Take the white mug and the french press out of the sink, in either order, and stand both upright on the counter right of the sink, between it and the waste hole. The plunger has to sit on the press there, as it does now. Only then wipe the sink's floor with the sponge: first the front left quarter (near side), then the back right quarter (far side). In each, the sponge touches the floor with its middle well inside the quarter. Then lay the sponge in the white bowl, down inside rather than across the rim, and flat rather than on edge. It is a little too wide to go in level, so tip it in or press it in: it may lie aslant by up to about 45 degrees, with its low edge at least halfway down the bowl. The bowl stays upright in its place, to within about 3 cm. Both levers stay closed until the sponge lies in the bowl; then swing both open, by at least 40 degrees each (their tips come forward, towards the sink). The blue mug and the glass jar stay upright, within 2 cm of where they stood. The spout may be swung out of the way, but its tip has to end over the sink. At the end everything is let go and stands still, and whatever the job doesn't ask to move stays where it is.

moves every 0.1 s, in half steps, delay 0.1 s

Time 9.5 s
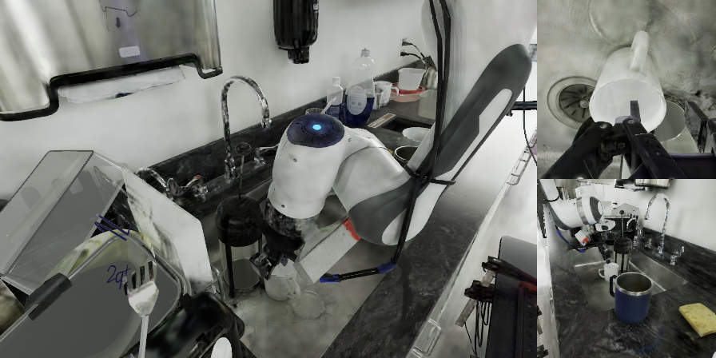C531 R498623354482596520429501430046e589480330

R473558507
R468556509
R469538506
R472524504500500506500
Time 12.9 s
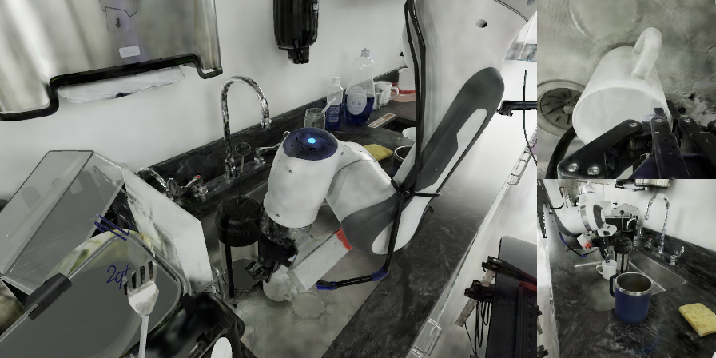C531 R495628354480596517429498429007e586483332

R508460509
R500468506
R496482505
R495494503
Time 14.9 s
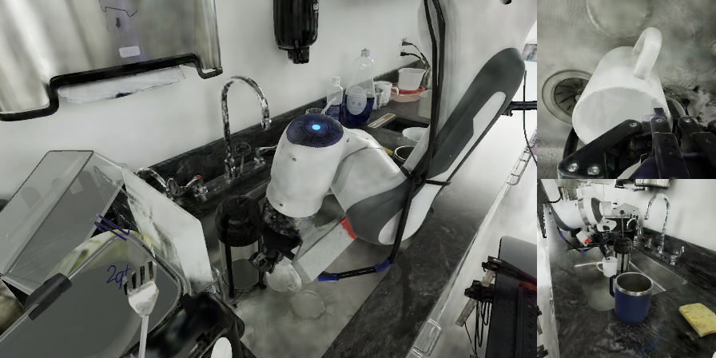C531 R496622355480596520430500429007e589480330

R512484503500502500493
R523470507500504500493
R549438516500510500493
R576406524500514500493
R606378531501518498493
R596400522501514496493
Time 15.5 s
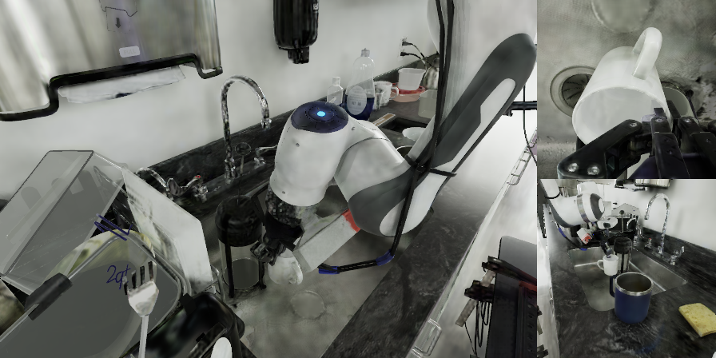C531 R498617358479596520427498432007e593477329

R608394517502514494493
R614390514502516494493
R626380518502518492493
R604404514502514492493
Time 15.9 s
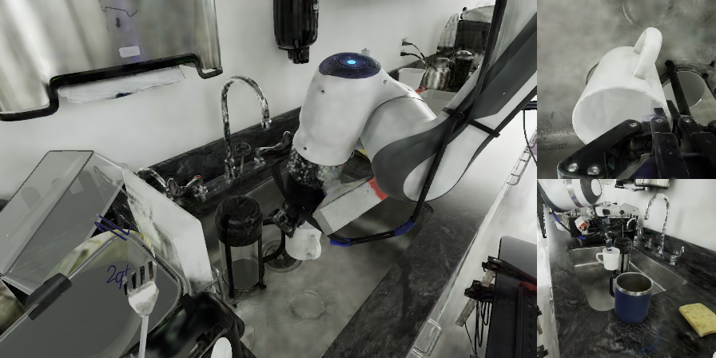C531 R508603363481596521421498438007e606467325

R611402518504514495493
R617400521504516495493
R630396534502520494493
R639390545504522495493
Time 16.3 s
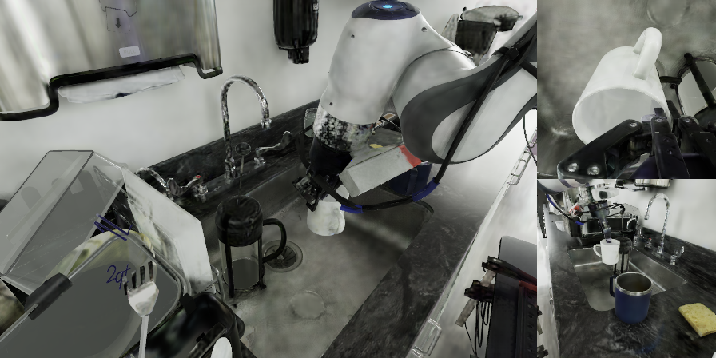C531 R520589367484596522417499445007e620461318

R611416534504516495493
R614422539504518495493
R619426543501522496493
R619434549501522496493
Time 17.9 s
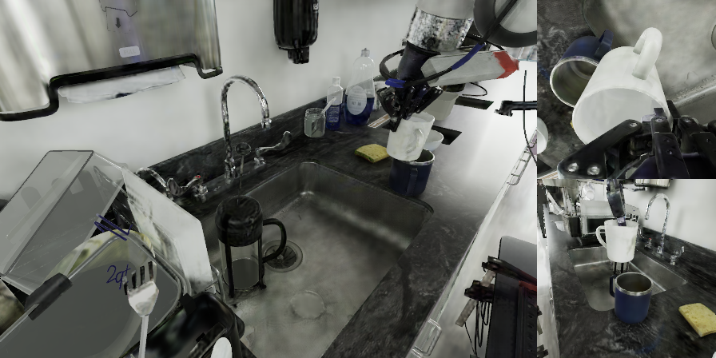C531 R565563396494596526403500476007e649458301

R579470550504516495493
R587468559504518493493
R575470549504514493493
R576468553505514491493
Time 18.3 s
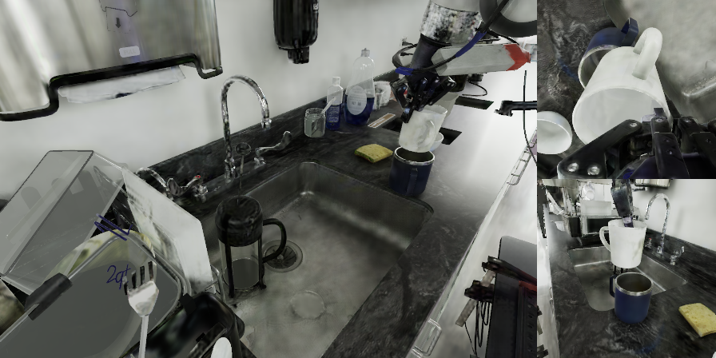C531 R575561404495596526401499485007e651459301

R578468556503516490493
R586466562503518490493
R572470552503514490493
R573482557503516490493
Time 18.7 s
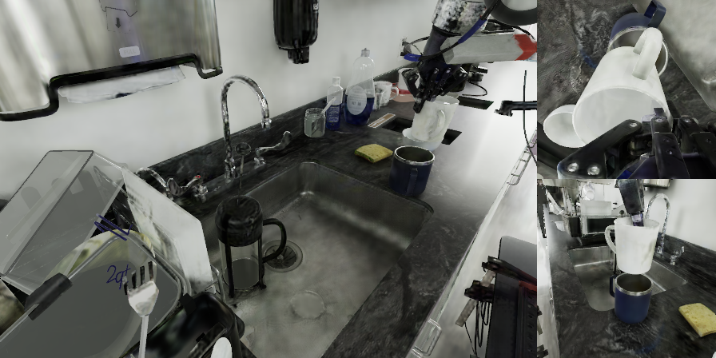C531 R582558410497596527400499492007e651459301

R574492561503518490493
R582500570501520490493
R566502559501516490493
R558520558501518490493
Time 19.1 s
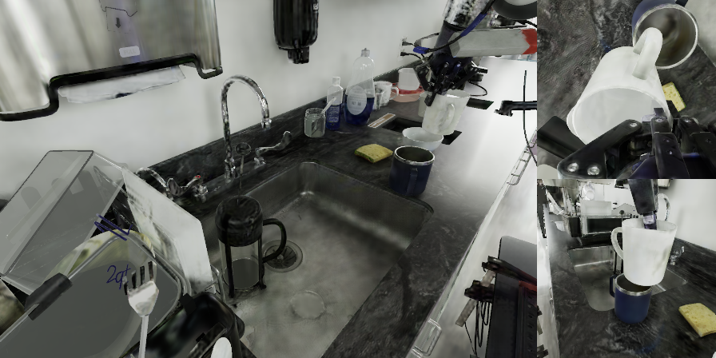C531 R592558417500596527400500500007e650459302

R550538558501518490493
R549552562503522490493
R542568562504524493493
R535580558504524493493
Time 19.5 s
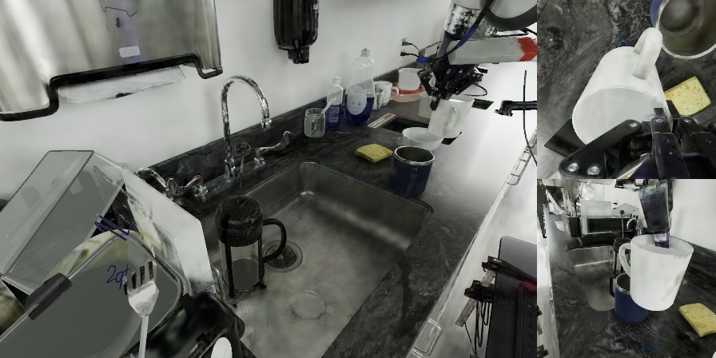C531 R598564423503597525400502507007e646458307

R526572547504520493493
R521574543504518493493
R519574543504518493493
R519572541504518493493
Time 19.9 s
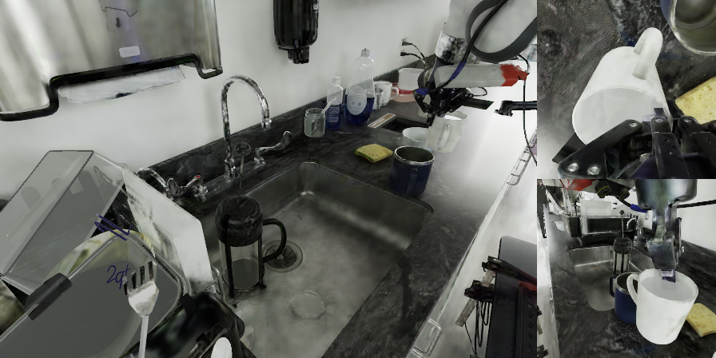C531 R601576428507597525401503515007e640458317

R520572539504518495493
R517562534504514495493
R516552530504512495493
R514542523504508495493
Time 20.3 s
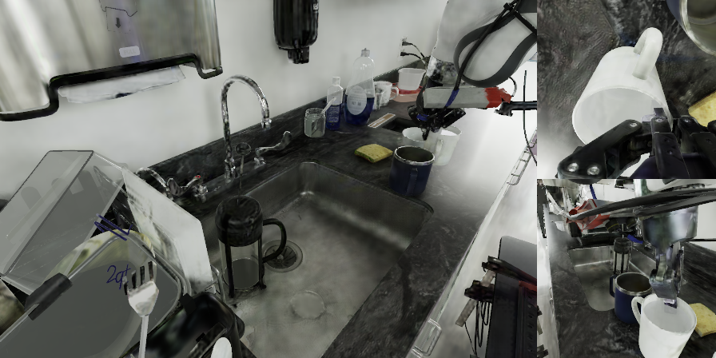C531 R602587431509597524402504521007e635460325

R513536520503508497493
R512532516503506497493
R513530514503506497493
R511520514503504497493
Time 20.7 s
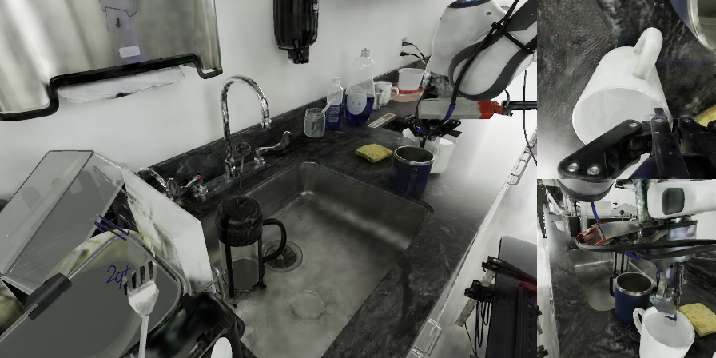C531 R603593433510597524403504523007e632461330

R511510512503504497493
R511500512503504497493
R512500510503504497493
R512500510503504497493
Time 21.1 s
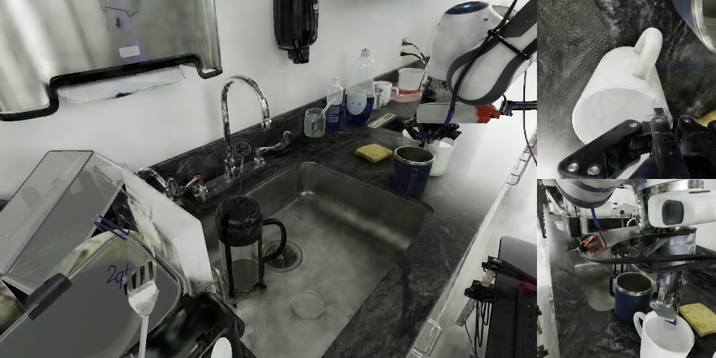C531 R602595433510597524403504523007e631462332

R512500508503504497493
R508500507503504497527
R505500504502504499527
R500500500500502500526
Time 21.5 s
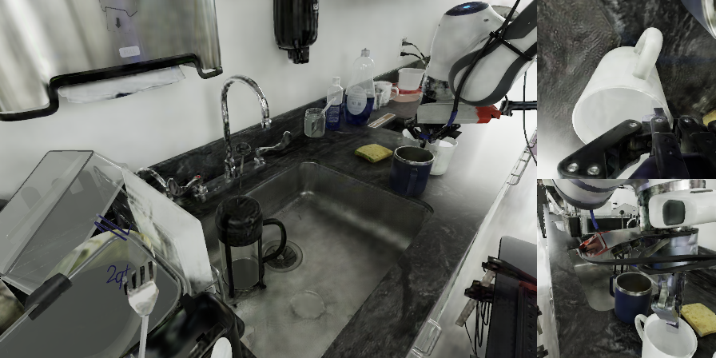C531 R604595435512596526403505524012e631462332

R498504493498500499517
R499508489498500499507
R501508490
R503508490
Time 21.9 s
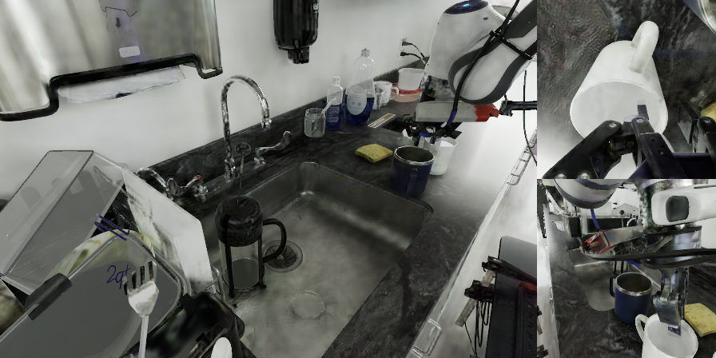C531 R604594435512596526403505525034e631462332

R503508490
R502506492
R502502494
hold
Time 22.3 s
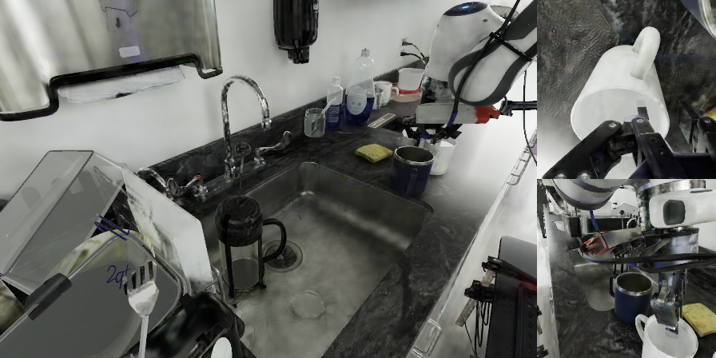C531 R604595434512596526403505525034e631462332

hold
R499482496
R496464491
R494440484
R492418477
R492418477
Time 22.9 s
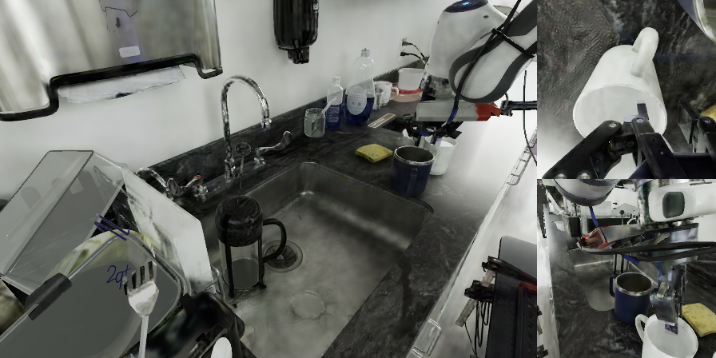C531 R603592434512596526403506525034e632461330

R492428477
R493454479
R493476481
R493490481
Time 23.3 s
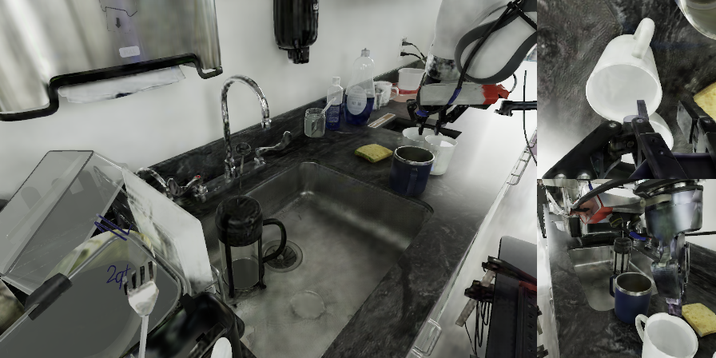C531 R603583433513595527403506525034e636459324

R492496483495498503500
R493494488
R496494493
R499494496
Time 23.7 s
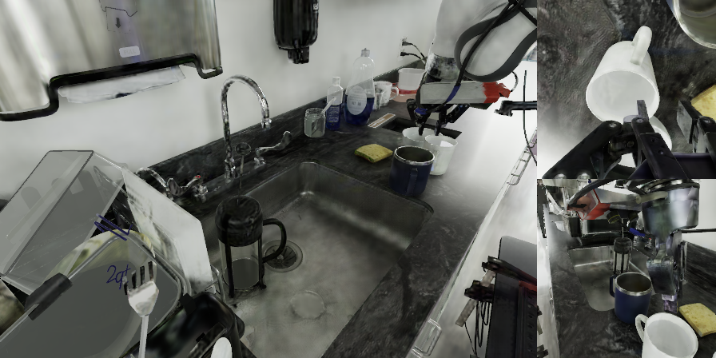C531 R602582431512596526403506525034e636459323

R502496499
hold
hold
hold
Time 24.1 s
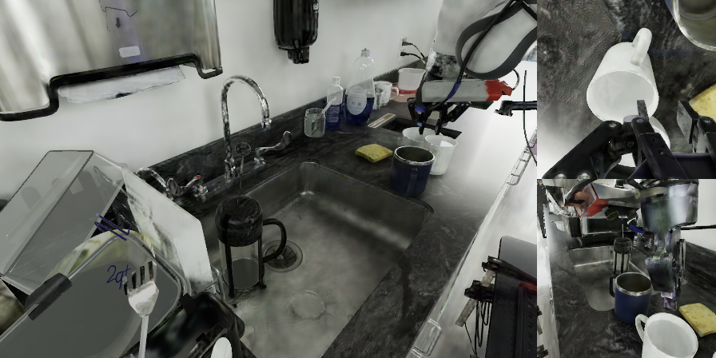C531 R602582431512596525403506524034e637459322

hold
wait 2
R488498497500494500508
R479494494502486501508
R456486485502470501524
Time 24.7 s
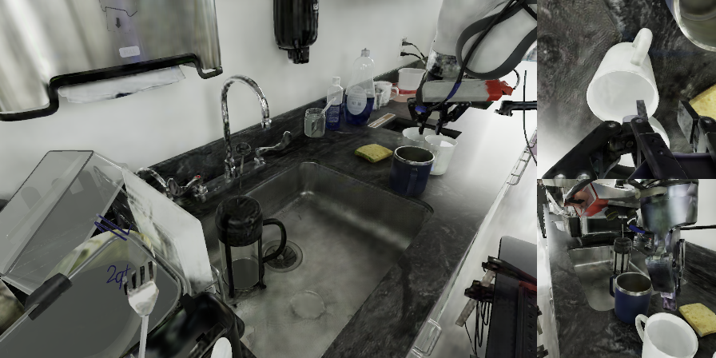C531 R602582430512596525403506523038e637459321

R438478478504458501517
R420474468508446502536
R409472463510438503526
R406476458510434503529
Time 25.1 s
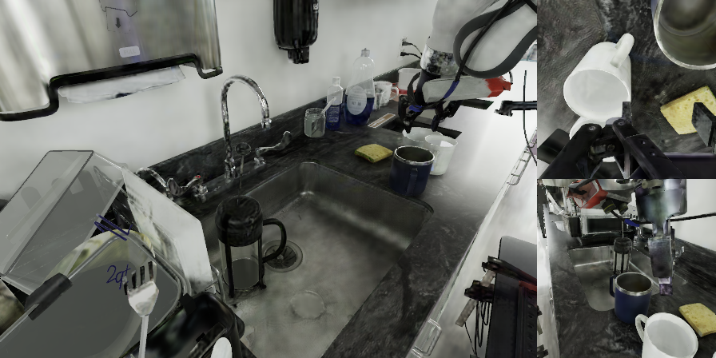C531 R593579427507596528400507502062e638458319

R404478458510432503524
R406482458509432505514
R406486458509432505500
R407492456509432505500
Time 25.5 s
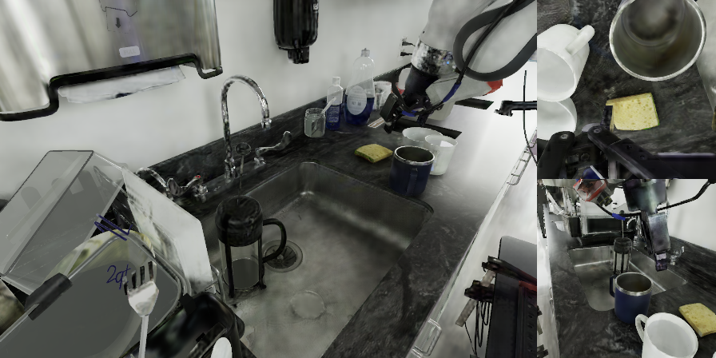C531 R578576421495595531406506467089e639458316

R407496456511432505500
R406500458510432507500
R408502459510432507500
R406504458508432507500
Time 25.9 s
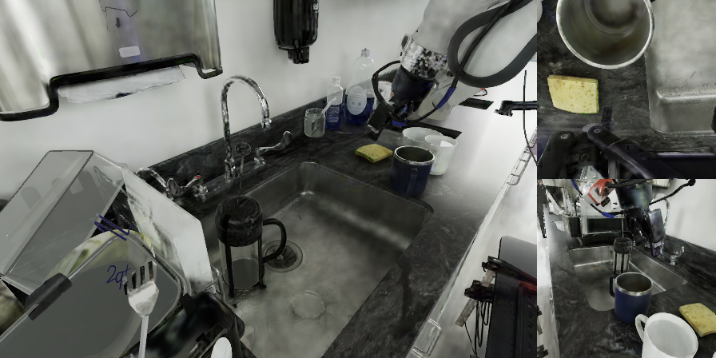C531 R564576413482594530423506436088e639458315

R404508458510432507500
R400516458511434505500
R397522460511434505500
R393532461513434506500
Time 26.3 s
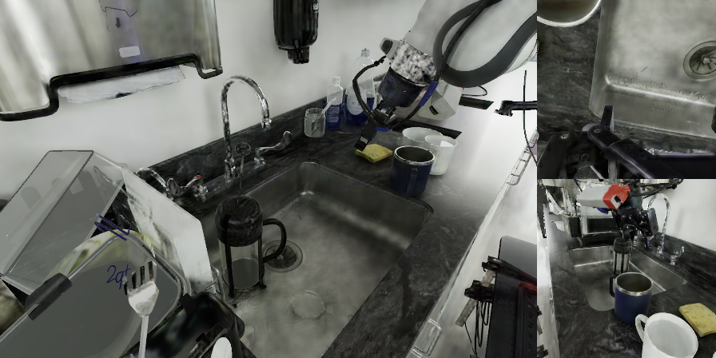C531 R549576403468592523450504413088e638458317

R388534463513436504500
R380540467515436504500
R375544470518438503500
R372550469518438503500
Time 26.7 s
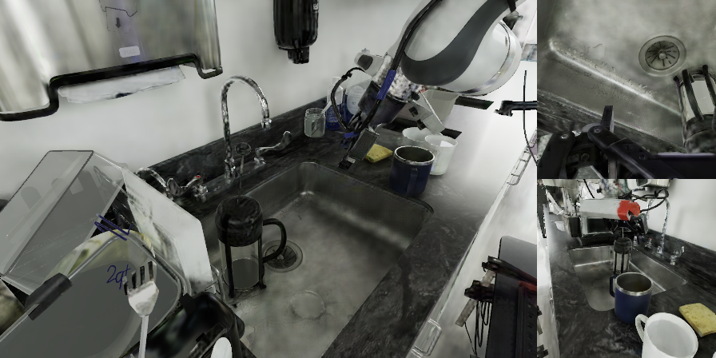C531 R534581391458590511483505402088e631459319

R368556468518438503500
R374558468516442503500
R381558472514448502500
R399552481510456501500
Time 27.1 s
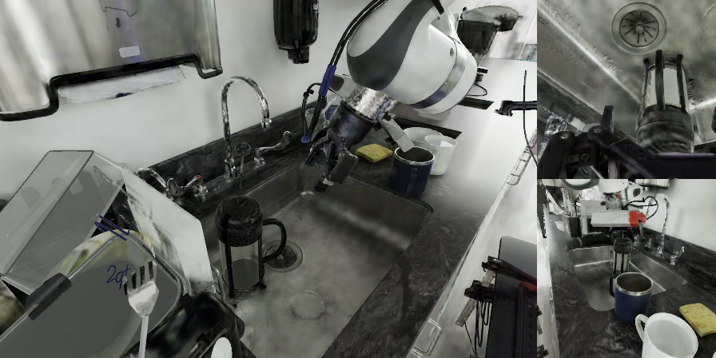C531 R516587381452588502515511402088e617462320

R414548488508464502500
R435538500506474502500
R452532509506482502500
R470524518504490501500
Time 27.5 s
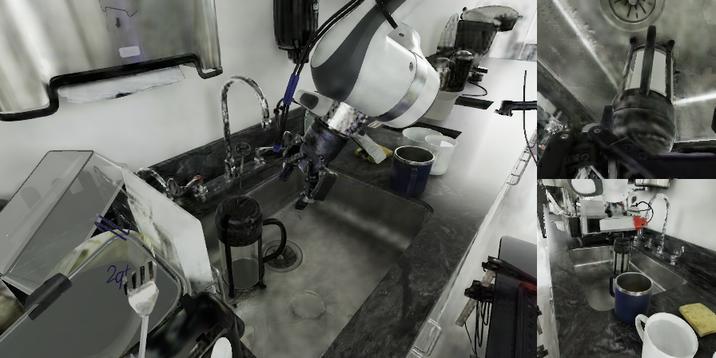C531 R505592375451587495534514407088e608465320

R481518524
R488516526
R491514524
R491514522
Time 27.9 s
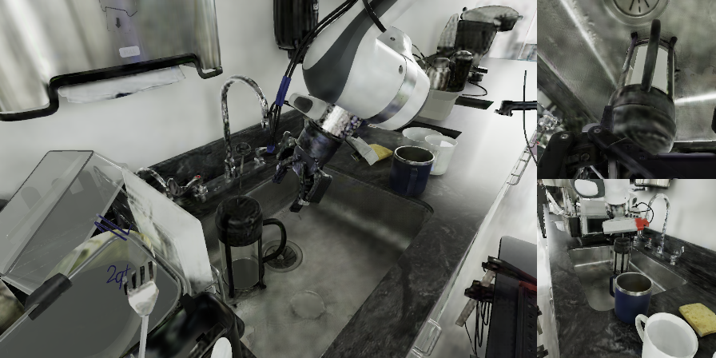C531 R503592375451587494537515408088e605467321

R492514521
R494514519
R496512513
R496506507
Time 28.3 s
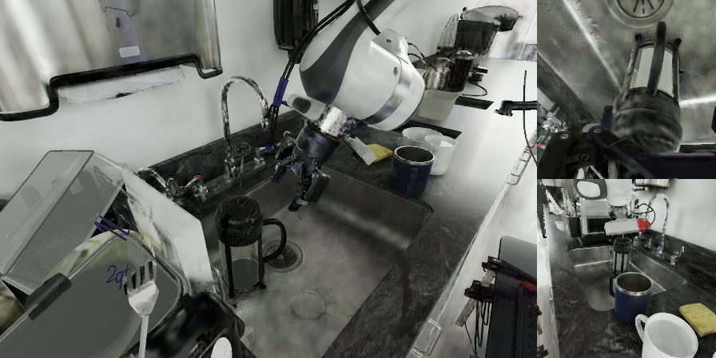C531 R502594377451587495537515408088e604467322

R498502501
hold
R501496498
R502496499
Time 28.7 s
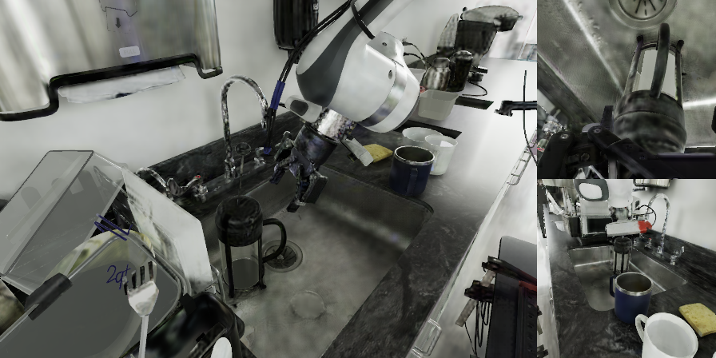C531 R501595377451587495537515408088e603468323

R504496499
R504496499
R504496499
R504496499
R504496499
R504496499
R499516498501504498485
R494534498501506498485
R488562497501508498464
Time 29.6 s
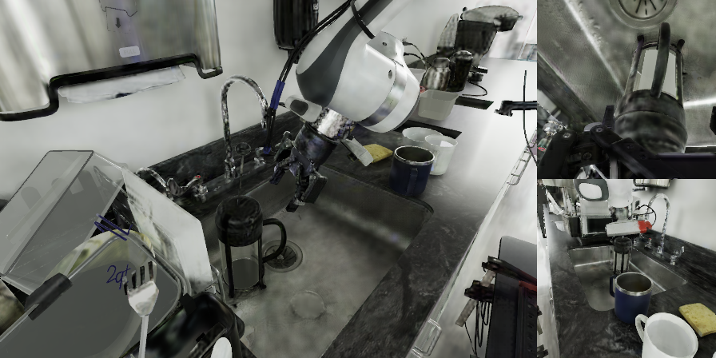C531 R501595377451587495536515408081e602468323

R483590495503510497475
R475594499503508497469
R468590503503506497478
R458574509502504499488
